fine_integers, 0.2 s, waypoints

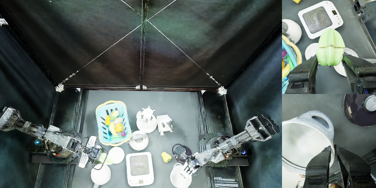R -126 -263 101, -12 10 -99, 69 -71 -16, 4. L -81 195 218, -19 -63 -75, -96 29 0, 40. Camera -215 16 1249, 44 -1 -90, 1 -100 2
-12564,-26317,10054,-27761,-11308,1132,372,-8147,19503,21774,14933,-20121,5635,4018

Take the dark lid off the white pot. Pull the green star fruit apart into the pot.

-12665,-25979,10387,-27695,-11101,1107,0,-8146,19504,21771,14952,-20109,5612,2822
